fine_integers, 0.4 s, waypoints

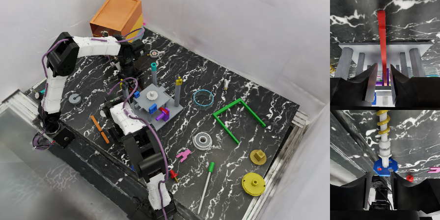R 110 -54 85, -7 -7 -100, 93 -37 -4, 38. L 367 120 62, -2 -22 -98, 99 -14 1, 24. Camera -167 -423 1105, 42 31 -85, 60 -80 1
11041,-5367,8495,25817,17524,-1495,3792,36683,11995,6238,22541,19524,-2394,2369

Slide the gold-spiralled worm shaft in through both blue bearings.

10837,-6878,9304,24614,17787,-2208,3846,36691,11992,6246,22540,19522,-2392,2380
